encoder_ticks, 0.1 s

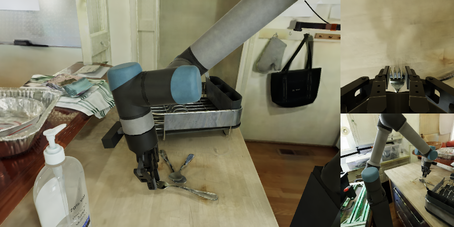R joints -191 -62 107 -122 -91 -3, 530 30 39, -23 3 -97, -13 -99 0, 25. Camera 474 492 461, 4 -90 -44, -100 -6 4
-124,1339,3269,663,1014,2010,25

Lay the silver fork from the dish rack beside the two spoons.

-125,1353,3270,654,1014,2010,0
